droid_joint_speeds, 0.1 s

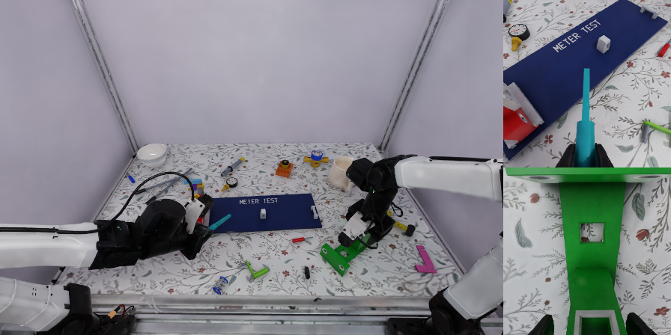R joints 22 91 57 -56 0 -103, 238 -298 61, 0 0 -100, 81 58 0, 56. L joints -57 68 28 -1 -13 -12, 208 141 115, 60 -51 -62, -65 -76 0, 13. Camera -173 6 660, 77 2 -64, 1 -100 -2

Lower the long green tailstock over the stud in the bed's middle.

[0.00, 0.02, 0.00, 0.02, 0.00, 0.00, 0.37, 0.00, 0.00, 0.00, 0.00, 0.00, 0.00, 1.00]
